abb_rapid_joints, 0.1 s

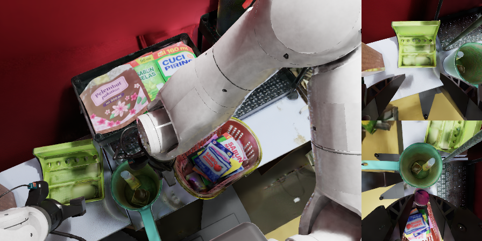R joints -143 83 122 -120 103 24 4, 292 -32 191, 3 14 -99, 100 -3 3, 31. L joints 130 57 -86 -137 -136 -8 18, 305 236 180, 33 -9 -94, -26 -96 0, 89. Camera 102 -2 907, 36 -17 -92, -42 -91 0
T_ROB_R: MoveAbsJ [-142.7,83.0,122.2,-119.6,102.9,24.0,4.3], vmax, fine, tool0;
T_ROB_R: g_MoveTo 31.4;
T_ROB_L: MoveAbsJ [129.6,57.4,-86.4,-136.9,-135.5,-7.8,18.2], vmax, fine, tool0;
T_ROB_L: g_MoveTo 89.4;

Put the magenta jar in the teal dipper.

T_ROB_R: MoveAbsJ [-148.1,92.1,125.2,-111.6,104.1,25.2,4.3], vmax, fine, tool0;
T_ROB_R: g_MoveTo 0.4;
T_ROB_L: g_MoveTo 89.8;
